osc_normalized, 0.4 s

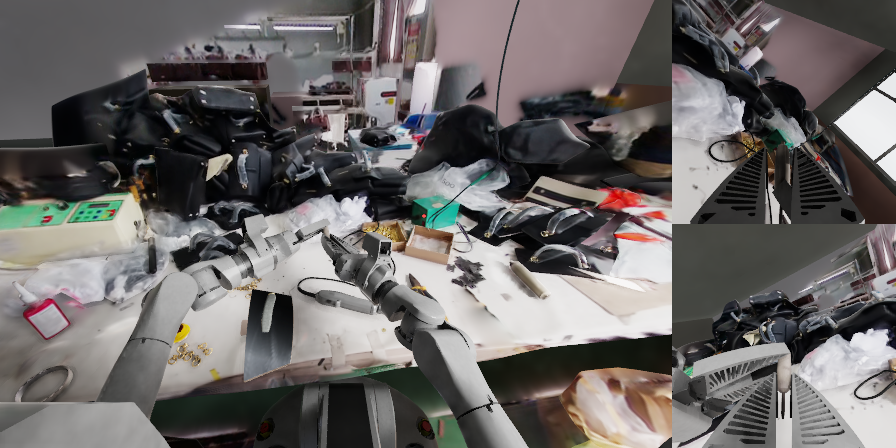R 379 45 164, 85 52 -3, 48 -80 -35, 17. L 410 63 184, 72 -69 -4, -43 -50 75, 33. Base. Camera -238 23 581, 86 0 -51, 0 -100 -1

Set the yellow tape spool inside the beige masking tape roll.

[0.005, -0.019, -0.003, -0.005, 0.010, -0.009, 0.82, -0.118, 0.163, 0.024, 0.012, 0.000, 0.005, 0.42, 0.000, 0.000, 0.000]
